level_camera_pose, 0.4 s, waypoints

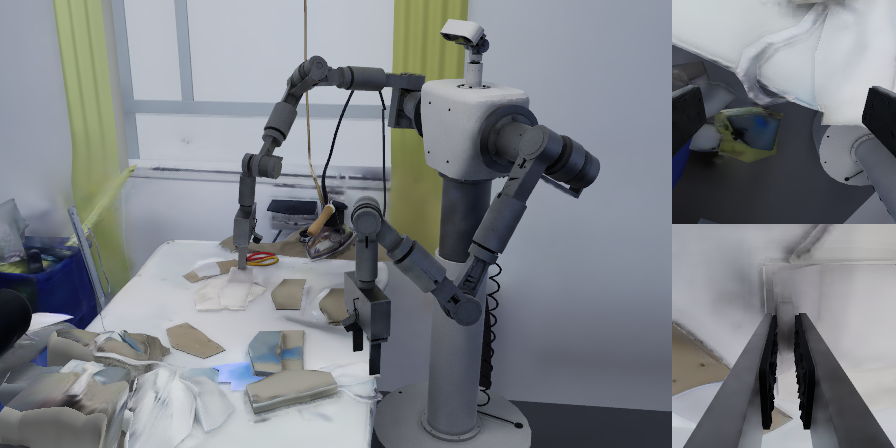R -282 811 1868, -11 99 -1, -1 -1 -100, 8. L 66 785 1296, 1 100 0, -31 1 95, 94. Camera 872, 0 34 94, 100 0 0
R430703717489599499499499400008 L516696574501600500469501595094

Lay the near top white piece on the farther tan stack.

R432673692489599499499499400000 L517697574501600500469501595094
